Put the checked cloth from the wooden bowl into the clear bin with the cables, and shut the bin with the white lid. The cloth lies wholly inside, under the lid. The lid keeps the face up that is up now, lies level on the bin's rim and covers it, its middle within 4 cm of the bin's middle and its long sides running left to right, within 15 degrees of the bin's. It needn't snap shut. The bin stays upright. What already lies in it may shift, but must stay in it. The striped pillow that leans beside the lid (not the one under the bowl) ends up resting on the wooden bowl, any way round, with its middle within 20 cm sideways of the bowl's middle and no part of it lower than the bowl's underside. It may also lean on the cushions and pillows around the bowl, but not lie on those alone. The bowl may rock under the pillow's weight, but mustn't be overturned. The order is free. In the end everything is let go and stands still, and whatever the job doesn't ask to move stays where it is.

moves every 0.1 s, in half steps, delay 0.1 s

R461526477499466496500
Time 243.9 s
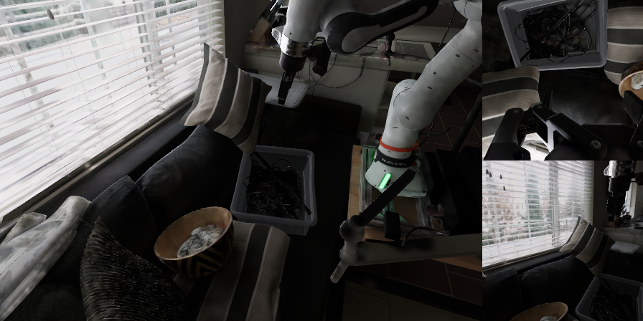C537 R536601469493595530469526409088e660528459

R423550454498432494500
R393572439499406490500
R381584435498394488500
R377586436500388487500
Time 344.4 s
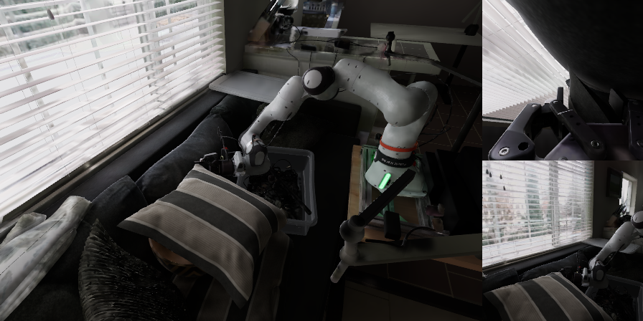C537 R448696492407485468499591458061e580611521

hold
hold
R499498503500500500509
R499498503500500500509
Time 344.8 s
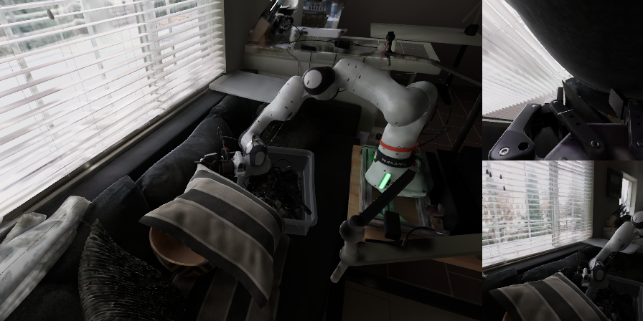C537 R448697492407485468500591459062e580611521

R501498502500500500507
hold
hold
hold
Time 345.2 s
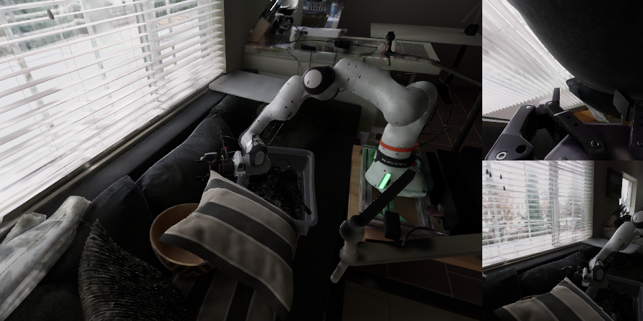C537 R448696493407485468499591459070e580611522

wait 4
R500500500500500500509
R500500500500500500509
R500500500500500500507
hold
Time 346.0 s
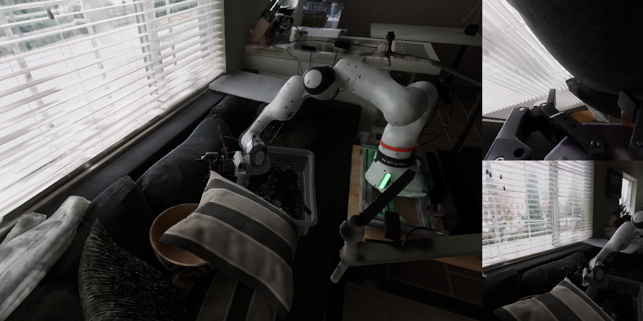C537 R448696493407485468500591459080e580611522

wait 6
R500500500500500500508
R500500500500500500508
R500500500500500500507
hold
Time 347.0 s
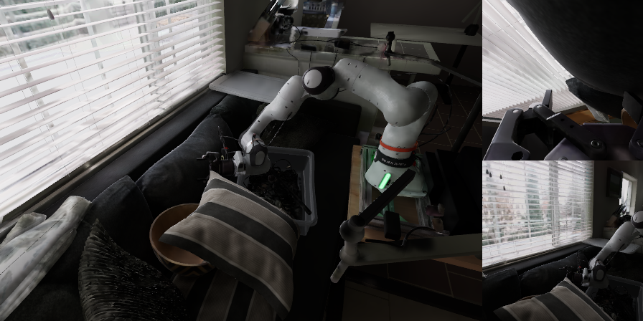C537 R448696493407485468499591459088e580611522

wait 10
R502502499
R504502501
R511506501
R515508501
R513506502
R515504501
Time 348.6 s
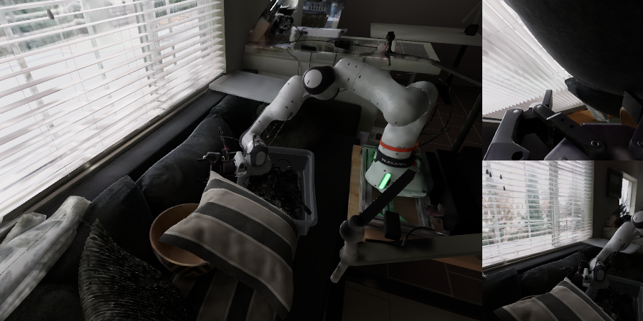C537 R449697493407485468500591458088e580611522

R515504501
R515502501
R513500502
R511500502
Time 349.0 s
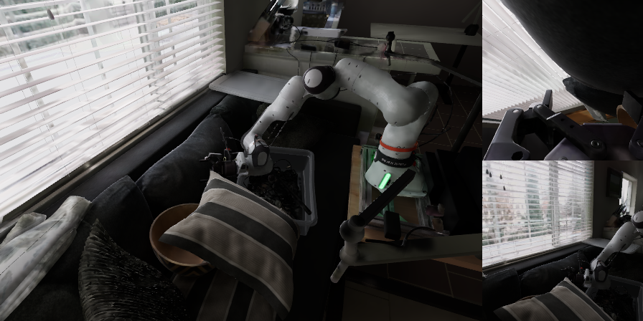C537 R451699493406486468501591458088e581611523

R509496501
R506496500
R504494499
R504494499
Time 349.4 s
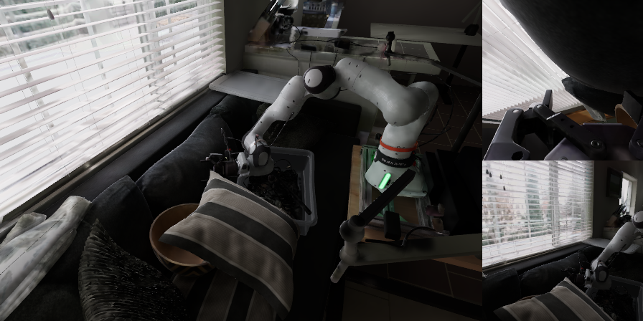C537 R452699493406487468501591459088e581611524

R503492501
R503492501
R503494501
hold
hold
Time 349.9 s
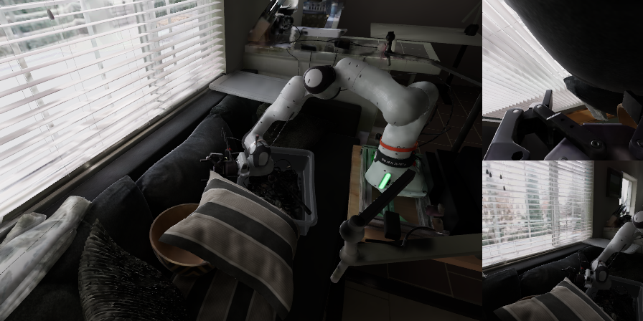C537 R452698493406485468500591458088e581611524

hold
hold
hold
hold
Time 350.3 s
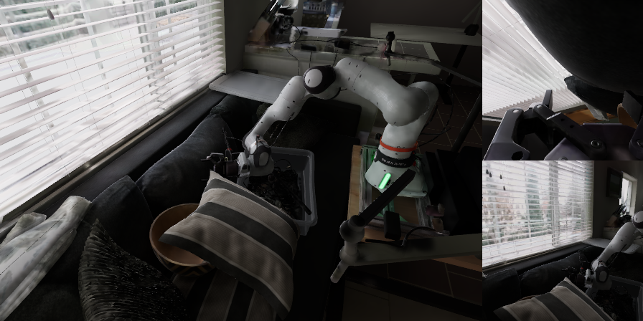C537 R453698493407485468499591459088e581611524

hold
R510504505
R522506514
R543508528
R561508543
R579496552500500500500
R589484557503498501500
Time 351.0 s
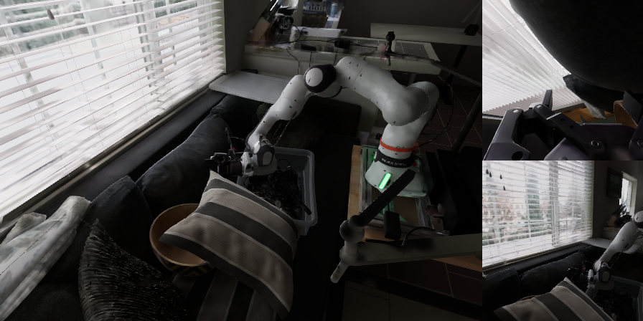C537 R458700497407485467500591459088e583609526

R594444542511490502500
R594408527519482506500
R599382511540464518500
R603372499558446527500
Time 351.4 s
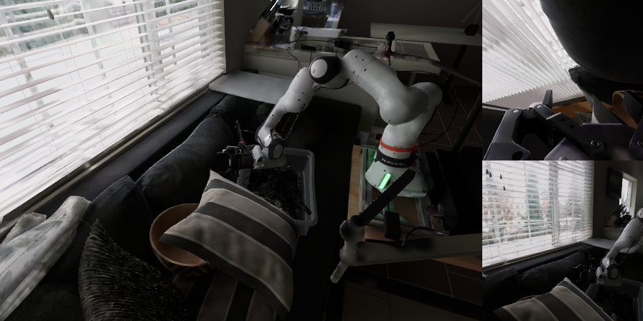C537 R472694504409483461498594465088e590601532

R603388493574432538500
R598406490583424546500
R587426483584420556500
R575444477582418563500
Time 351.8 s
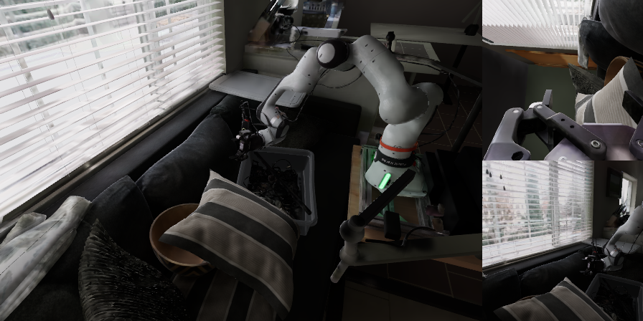C537 R489677504433487427484599497088e595585533

R558460466575416572500
R549472456569414578500
R538484449562410583500
R533492447555408587500
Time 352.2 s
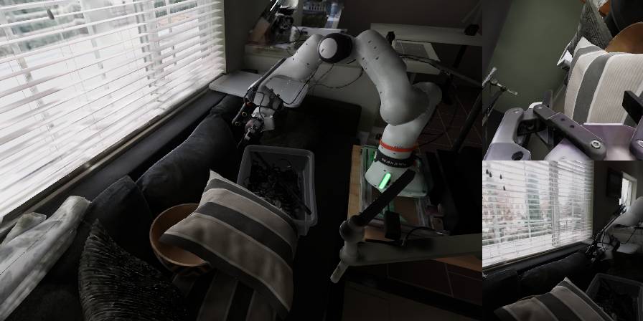C537 R503668500473503404447583518088e593578529

R528496444547406590500
R525496443541406592500
R524496439533402592500
R527494436527400592500
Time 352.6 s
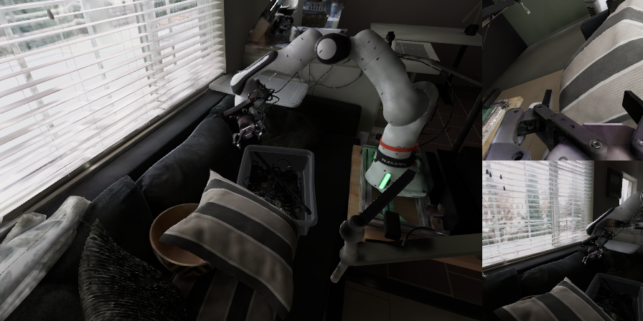C537 R511667490515526405412548499088e587576521

R530492433518398591500
R531494430511396589500
R535498427505392585500
R536504425501392584500
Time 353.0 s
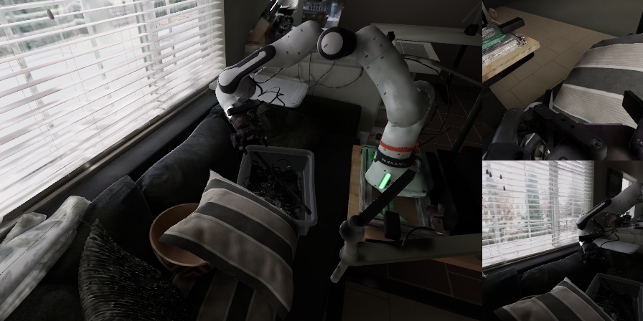C537 R518665481547548426413510452088e584568510

R539510421496388582500
R540510419493386580500
R545512420490384575500
R545512420488380572500
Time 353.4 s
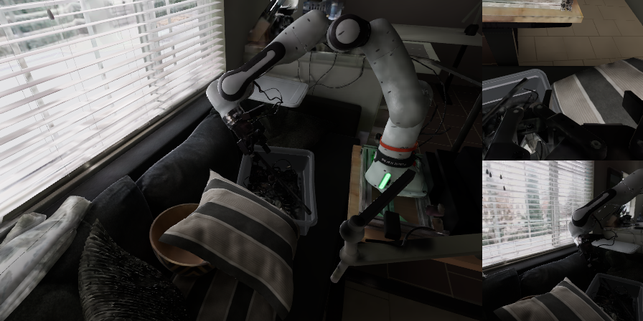C537 R525666469560567456456482412088e586558499

R545514421486378566500
R543518420483374563500
R539518421481372557500
R537520422482370553500
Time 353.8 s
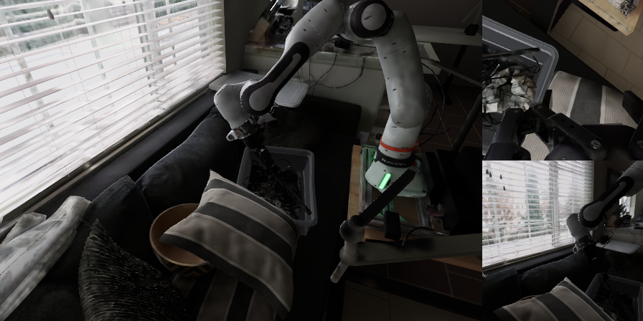C537 R534669457555583487523471407088e594546489

R533520423481370551500
R532520420482368548500
R531524416483366544500
R529526412484364541500
